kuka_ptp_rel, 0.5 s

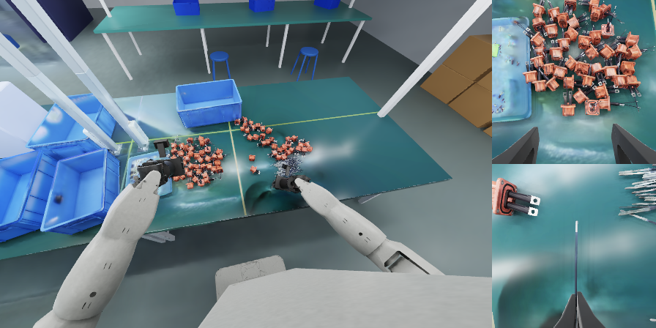R joints 1 -33 25 94 -87 -34 -31, 520 -200 48, 48 32 -82, -22 -86 -47, 1. L joints 6 40 -18 -118 84 53 -59, 565 256 304, 65 0 -76, 0 -100 0, 57. Torso joints -182. Base. Head -12 57. Camera 170 45 852, 53 -12 -84, -20 -98 2

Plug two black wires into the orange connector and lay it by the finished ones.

R: PTP_REL {A1 3.30, A2 7.32, A3 -6.98, A4 -0.15, A5 -10.29, A6 6.90, A7 -9.77}
R: GRIP(0.0)
L: GRIP(58.0)
